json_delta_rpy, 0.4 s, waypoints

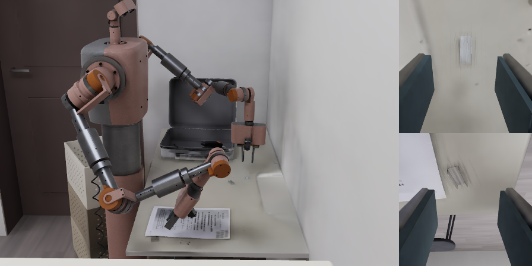R 283 -465 80, -53 0 -85, 1 -100 -1, 33. L 536 54 97, 1 0 -100, -99 11 -1, 34. Camera 518 -1776 879, -10 93 -34, 99 10 0

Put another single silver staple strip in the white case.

{"right": {"position": {"x": 0.1, "y": 0.0, "z": 0.0}, "rotation": {"roll": -0.1, "pitch": 0.0, "yaw": -0.1}}, "left": {"position": {"x": 0.5, "y": 10.3, "z": -87.3}, "rotation": {"roll": 0.0, "pitch": 0.0, "yaw": 0.1}, "grip": 0.44}}
